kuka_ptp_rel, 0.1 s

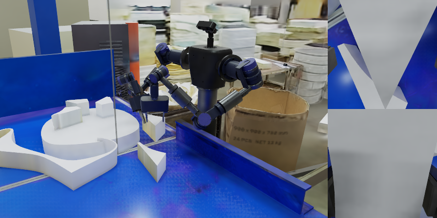R joints 144 -85 -106 -79 51 111 -48, 445 -15 220, -7 50 -86, 99 16 1, 44. L joints 27 85 -57 -80 -65 117 51, 467 113 273, -20 -31 -93, -85 53 1, 89. Camera 1325 1482 931, -52 -78 -34, -83 56 0

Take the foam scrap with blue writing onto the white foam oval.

R: PTP_REL {A1 -1.03, A2 1.30, A3 0.92, A4 -2.16, A5 0.86, A6 1.26, A7 0.08}
R: GRIP(0.0)
L: PTP_REL {A1 -1.49, A2 0.06, A3 -0.58, A4 0.18, A5 -0.93, A6 1.23, A7 -0.88}
L: GRIP(89.8)
